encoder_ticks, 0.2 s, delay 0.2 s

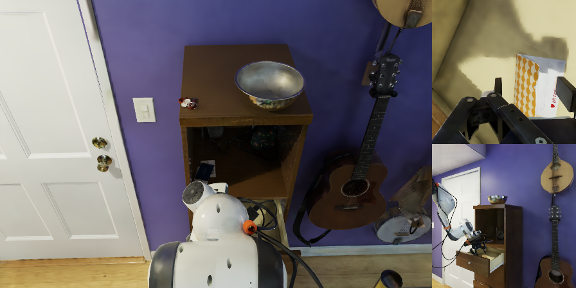R joints -31 -3 29 -146 -52 153 5, 504 -52 160, 29 -38 -88, -56 67 -48, 64. Camera -207 2 1199, 74 2 -68, 3 -100 0
1700,2009,2378,381,1459,3792,2107,64

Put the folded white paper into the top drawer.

1690,2062,2378,420,1400,3786,2162,64
